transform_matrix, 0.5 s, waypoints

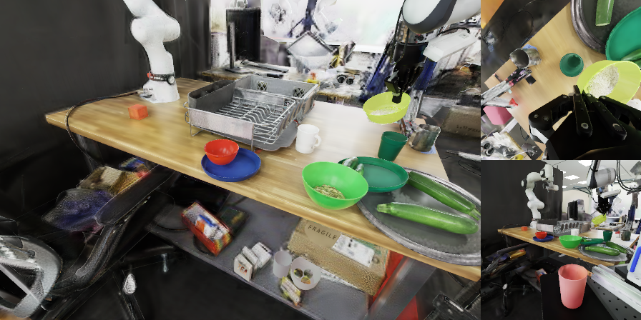R 591 -226 207, 4 -24 -97, 1 97 -24, 4. Camera 191 520 412, 75 -40 -53, -45 -89 3
matrix: -0.999 0.007 0.039 0.591 -0.003 0.970 -0.242 -0.226 -0.040 -0.242 -0.970 0.207; gripper: 0.004

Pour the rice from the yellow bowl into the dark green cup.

matrix: -0.999 0.002 0.043 0.593 -0.009 0.971 -0.241 -0.225 -0.042 -0.241 -0.970 0.206; gripper: 0.000
